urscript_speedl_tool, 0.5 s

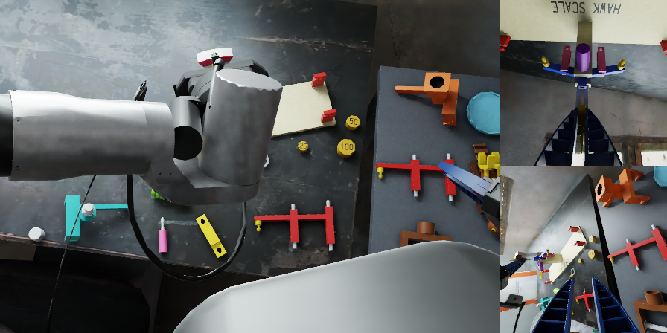R 282 701 197, -51 57 65, 59 78 -22, 24. L -48 686 348, -13 76 64, -97 3 -24, 9. Camera 869, 0 96 29, 100 0 0

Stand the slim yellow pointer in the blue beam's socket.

speedl(in_tool([0.000, 0.000, 0.000, 0.00, 0.00, 0.00]), a=5) # right
rq_move(196) # right
speedl(in_tool([0.005, -0.002, 0.011, -0.01, -0.02, 0.11]), a=5) # left
rq_move(255) # left
